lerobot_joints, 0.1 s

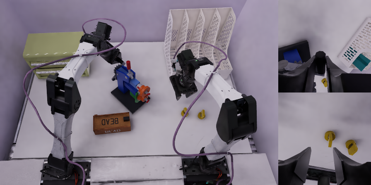R joints 15 95 77 -60 -1 -1, 300 -222 120, 20 7 -98, 28 -96 -1, 45. L joints -20 128 123 -53 3 -66, 501 80 154, 47 -23 -85, 58 -64 50, 19. Camera -165 16 952, 51 -4 -86, -4 -100 2
{"right_j1.pos": 14.6, "right_j2.pos": 94.7, "right_j3.pos": 77.1, "right_j4.pos": -60.3, "right_j5.pos": -1.2, "right_j6.pos": -1.0, "right_grip.pos": 52, "left_j1.pos": -19.9, "left_j2.pos": 127.5, "left_j3.pos": 122.8, "left_j4.pos": -53.2, "left_j5.pos": 3.2, "left_j6.pos": -66.3, "left_grip.pos": 21}

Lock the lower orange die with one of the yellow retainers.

{"right_j1.pos": 10.8, "right_j2.pos": 108.8, "right_j3.pos": 85.7, "right_j4.pos": -77.1, "right_j5.pos": -0.6, "right_j6.pos": 0.0, "right_grip.pos": 51, "left_j1.pos": -19.8, "left_j2.pos": 127.5, "left_j3.pos": 122.9, "left_j4.pos": -53.3, "left_j5.pos": 3.2, "left_j6.pos": -66.3, "left_grip.pos": 0}
